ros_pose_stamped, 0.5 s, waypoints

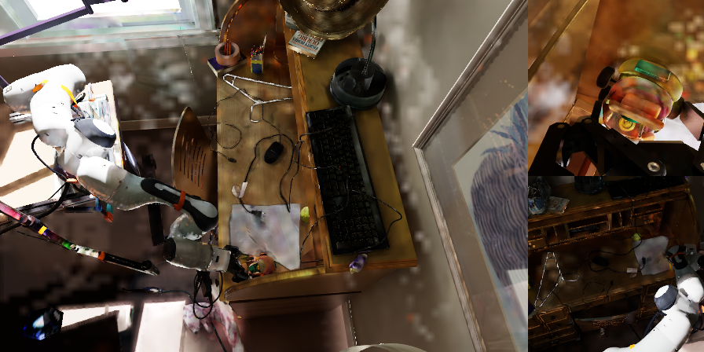R 518 -705 38, 66 -23 -71, -8 93 -37, 83. Camera 497 -978 1320, 12 43 -90, 96 -28 -1
pose: {position: {x: 0.5183, y: -0.7046, z: 0.0380}, orientation: {x: -0.102, y: 0.920, z: -0.163, w: 0.342}}
gripper: {position: 0.0827}

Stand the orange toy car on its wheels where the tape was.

pose: {position: {x: 0.5181, y: -0.7063, z: 0.0394}, orientation: {x: -0.102, y: 0.919, z: -0.165, w: 0.342}}
gripper: {position: 0.0316}
